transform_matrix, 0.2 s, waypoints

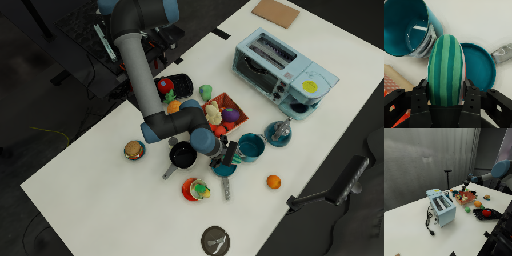R 816 -153 93, 14 37 -92, 33 -89 -31, 42. Camera 963 -518 1066, -30 34 -89, 75 67 0
matrix: 0.935 0.325 0.141 0.816 0.254 -0.893 0.372 -0.153 0.247 -0.312 -0.917 0.093; gripper: 0.042

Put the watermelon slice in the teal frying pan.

matrix: 0.935 0.327 0.137 0.814 0.257 -0.891 0.374 -0.152 0.245 -0.315 -0.917 0.067; gripper: 0.002
